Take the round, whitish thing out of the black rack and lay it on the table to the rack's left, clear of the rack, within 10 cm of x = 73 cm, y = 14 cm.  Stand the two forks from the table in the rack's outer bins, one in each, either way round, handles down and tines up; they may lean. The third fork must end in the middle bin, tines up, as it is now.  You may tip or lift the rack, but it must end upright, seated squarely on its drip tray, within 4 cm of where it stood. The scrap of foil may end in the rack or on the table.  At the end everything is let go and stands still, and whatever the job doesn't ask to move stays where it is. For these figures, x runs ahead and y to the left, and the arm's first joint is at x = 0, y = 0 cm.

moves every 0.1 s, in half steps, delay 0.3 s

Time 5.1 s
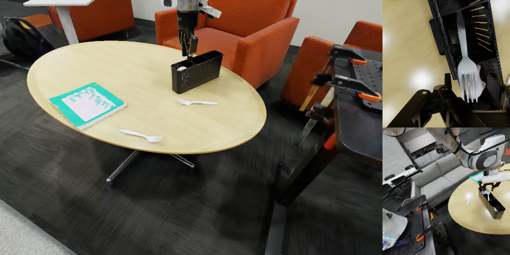C544 R499584436502600500540500408052e581448387

R494502495499494502500
hold
hold
hold
hold
hold
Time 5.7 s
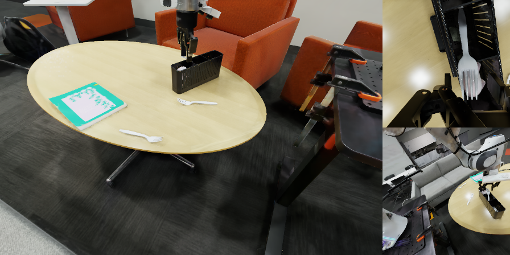C544 R498584435501600500543500410052e581448388

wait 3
R502500501500500500460
R502498501500500500460
R502498501500500500460
R500498500500500500461
R501498498500500500472
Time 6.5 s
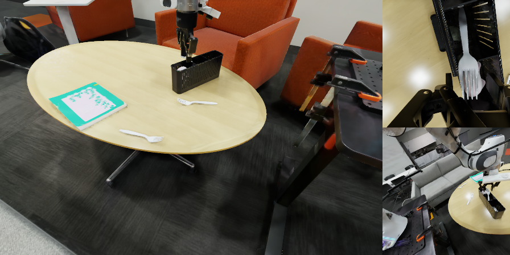C544 R497584435500600500543500410044e581449388

R501498498500500500476
R501482496499500504476
R503466493497502507476
R505458497496514512490
R512450502497526513490
R517452511496550515490
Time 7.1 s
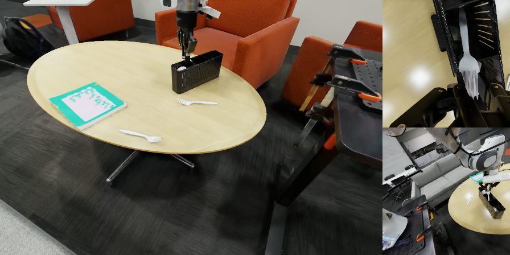C544 R497584435500600500543500410023e581448388

R522454515496568515490
R524458522497582516490
R527462527499586514490
R529464528500590513490
R529462531501590511490
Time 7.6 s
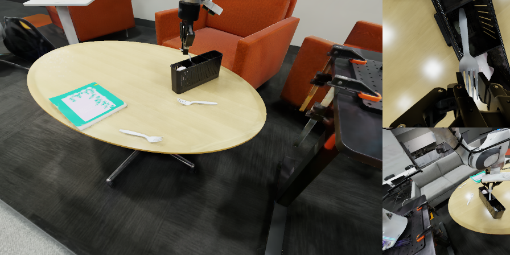C544 R496578439490599500522502403023e584444390

R529464528502592510490
R528466525501592508490
R531472522502592507490
R534476522501592506490
R538482520500592503490
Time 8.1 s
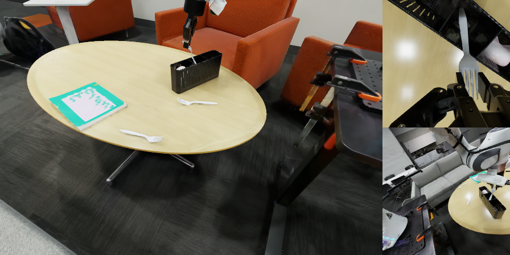C544 R498575446483598506470501405023e584440387

R542486518502592501490
R543492517500592500490
R543496514498594499490
R543502514498594499490
R542504515500594497490
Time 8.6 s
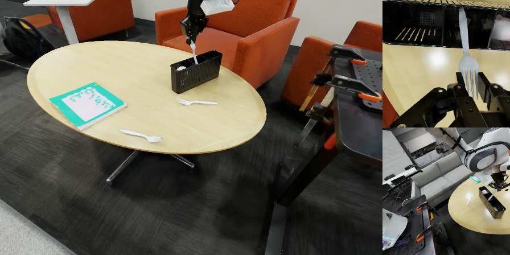C544 R503573451486598515425499434023e580439380

R536506516500586497490
R529508515498578499490
R518516512497562500490
R514524511496548499490
R509524508496532499490
